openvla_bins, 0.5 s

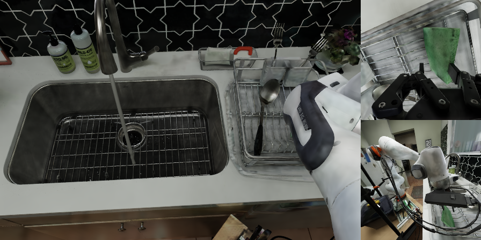R 393 29 746, 9 30 95, -34 90 -26, 50. Camera 1009, 0 -53 -85

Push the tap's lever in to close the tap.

121 96 75 129 125 130 146
